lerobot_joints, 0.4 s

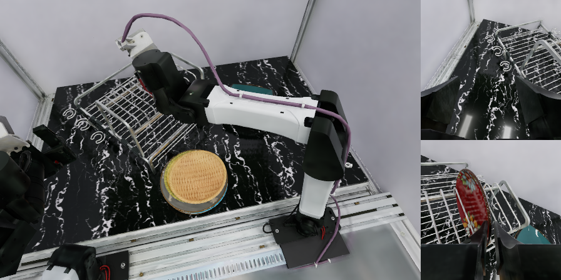R joints 53 104 93 -5 44 -10, 399 30 302, 97 13 -20, 20 -91 36, 6. L joints -19 26 41 -25 -34 -12, 230 324 281, 95 26 -15, 28 -95 10, 87. Camera -120 2 716, 56 -11 -82, -20 -98 0
{"right_j1.pos": 53.4, "right_j2.pos": 104.2, "right_j3.pos": 92.9, "right_j4.pos": -5.1, "right_j5.pos": 44.1, "right_j6.pos": -9.8, "right_grip.pos": 7, "left_j1.pos": -19.5, "left_j2.pos": 26.2, "left_j3.pos": 41.0, "left_j4.pos": -25.3, "left_j5.pos": -34.3, "left_j6.pos": -11.6, "left_grip.pos": 100}

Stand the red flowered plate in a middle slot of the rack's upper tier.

{"right_j1.pos": 52.9, "right_j2.pos": 104.8, "right_j3.pos": 92.4, "right_j4.pos": -7.2, "right_j5.pos": 42.8, "right_j6.pos": -8.7, "right_grip.pos": 0, "left_j1.pos": -19.5, "left_j2.pos": 26.2, "left_j3.pos": 41.0, "left_j4.pos": -25.3, "left_j5.pos": -34.3, "left_j6.pos": -11.6, "left_grip.pos": 100}
